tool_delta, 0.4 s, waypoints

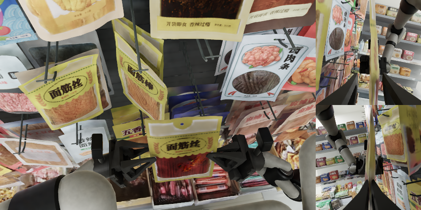R 126 628 214, -93 -36 -1, -8 19 98, 4. L -18 614 211, 94 -30 18, 12 -20 -97, 32. Camera 1689, 0 87 48, 100 0 0

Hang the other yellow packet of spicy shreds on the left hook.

R500500500500500500496 L500504514499500500486
